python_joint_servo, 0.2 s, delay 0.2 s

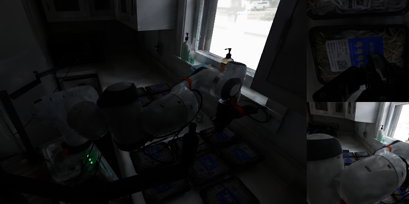R joints -87 79 91 -86 -81 88 -71, 566 -393 110, -2 -2 -100, -95 32 1, 16. Camera -92 -675 673, 54 66 -53, 78 -63 0
arm.servo_j([-1.515, 1.382, 1.587, -1.510, -1.407, 1.537, -1.238])
arm.gripper.move(0.016)

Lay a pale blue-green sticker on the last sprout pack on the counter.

arm.servo_j([-1.499, 1.389, 1.590, -1.459, -1.394, 1.541, -1.287])
arm.gripper.move(0.000)
